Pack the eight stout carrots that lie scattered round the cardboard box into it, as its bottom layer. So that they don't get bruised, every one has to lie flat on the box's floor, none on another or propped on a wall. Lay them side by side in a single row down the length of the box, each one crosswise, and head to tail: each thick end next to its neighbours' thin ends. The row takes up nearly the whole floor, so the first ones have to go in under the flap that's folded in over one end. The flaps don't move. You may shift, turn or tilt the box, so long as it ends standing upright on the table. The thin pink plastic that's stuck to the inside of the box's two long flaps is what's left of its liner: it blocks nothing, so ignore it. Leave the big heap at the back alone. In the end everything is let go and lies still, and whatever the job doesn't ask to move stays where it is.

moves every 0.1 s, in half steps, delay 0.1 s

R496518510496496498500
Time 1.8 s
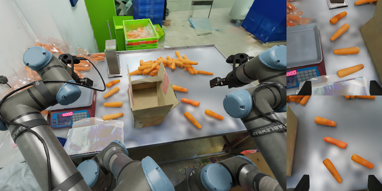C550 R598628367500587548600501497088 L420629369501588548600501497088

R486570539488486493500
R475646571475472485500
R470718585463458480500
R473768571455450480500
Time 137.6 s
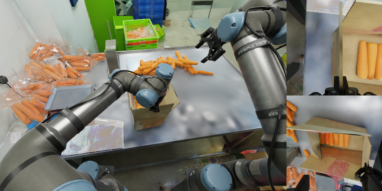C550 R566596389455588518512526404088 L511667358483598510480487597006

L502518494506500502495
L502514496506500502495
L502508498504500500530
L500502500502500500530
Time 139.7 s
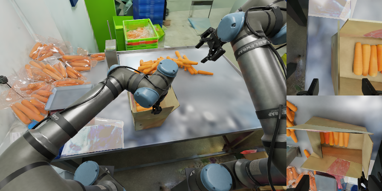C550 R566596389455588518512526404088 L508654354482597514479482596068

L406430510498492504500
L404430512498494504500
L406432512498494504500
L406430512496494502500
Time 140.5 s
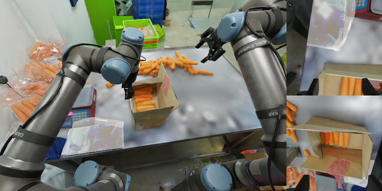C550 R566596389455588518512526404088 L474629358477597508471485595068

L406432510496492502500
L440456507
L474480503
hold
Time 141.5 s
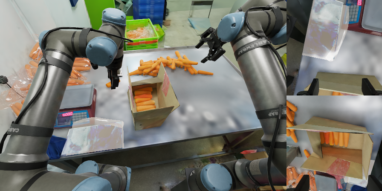C550 R566596389455588518512526404088 L460619367474597505467486593068

L489528653496490504500
L484544675496488504500
L479562691496488506500
L473584703494488506500
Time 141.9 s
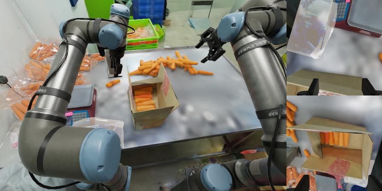C550 R566596389455588518512526404088 L458625395471596501461488591068

L467606708494486506500
L459630708494486506500
L453652702494486506500
L450670690494486506500
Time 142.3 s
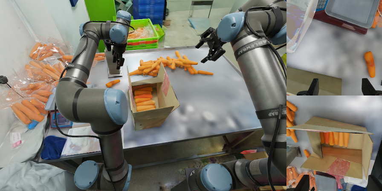C550 R566596389455588518512526404088 L452645433468595495454489588068

L448684675494486506500
L445694655494488506500
L444698633494488506500
L447692610496488506500
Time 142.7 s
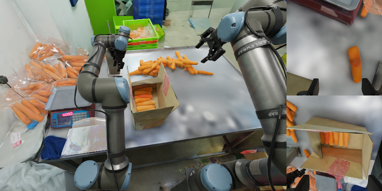C550 R566596389455588518512526404088 L442679464465593489448491585068

L452680586496490504500
L457660566496492504500
L462636548496494502500
L471602533498494502500
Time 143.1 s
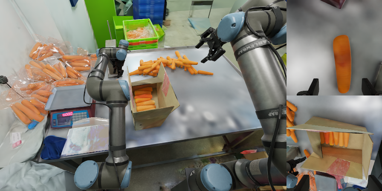C550 R566596389455588518512526404088 L434711480463592484443491582068

L481562519
L492526508
L496506502
hold
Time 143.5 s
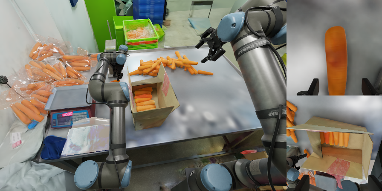C550 R566596389455588518512526404088 L431721483463591483441491580068

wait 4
L496512496
L490522490500498500500
L487528487
L487520489502496500500
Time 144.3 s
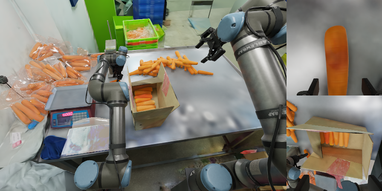C550 R566596389455588518512526404088 L430724482463591482441492580068

L489522488
L487522489
L489520488502498498500
L492514492
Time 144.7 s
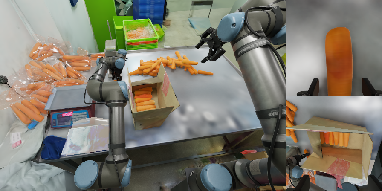C550 R566596389455588518512526404088 L428729480463591482440491579068

L496510496
L498504500500500500460
L500502498500500500460
L500500498500500500460
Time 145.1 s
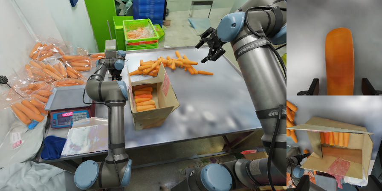C550 R566596389455588518512526404088 L427731480464592483439491579060

L500500498500500500460
L500496500500500500461
L500496500500500500461
L500496500500500500461
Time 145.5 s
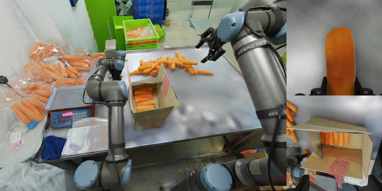C550 R566596389455588518512526404088 L427732479464592483439491579039

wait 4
L500480500
L500460500
L506424496
L510404490
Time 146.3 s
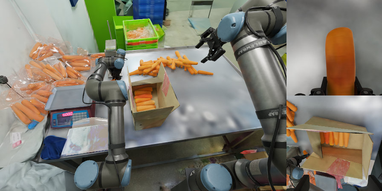C550 R566596389455588518512526404088 L427727479464592482439491579039

L519382479500504498490
L527378473500508496490
L533376467500512494490
L534380464500512492490
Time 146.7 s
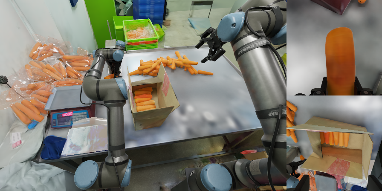C550 R566596389455588518512526404088 L430705475465592484441492580039

L536380462500514492490
L538380460500514492490
L544382454500514492490
L548388448498514492490
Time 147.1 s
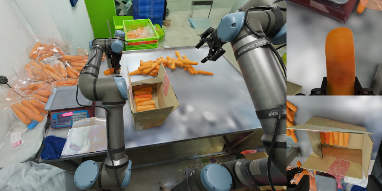C550 R566596389455588518512526404088 L436683468468594486448495585039

L553394442498514492490
L557400437500514492490
L563408431500514492490
L567414425500514492490
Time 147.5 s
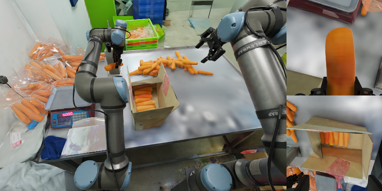C550 R566596389455588518512526404088 L446663457472595488455498589039

L571420421498514492490
L570422419500514492490
L572426419500516492490
L572426417500516492490
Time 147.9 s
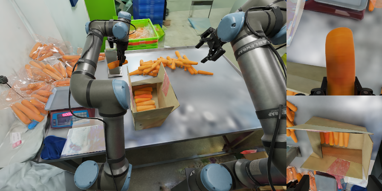C550 R566596389455588518512526404088 L458648443476596490463500593039

L574426417498514492490
L572428417498514492490
L574426419500514492490
L572424419500514492490
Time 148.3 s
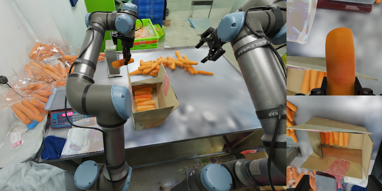C550 R566596389455588518512526404088 L471634428480597491472503596039

L572426419500514492490
L572426417500514492490
L569432423500514492490
L563436429500512494490
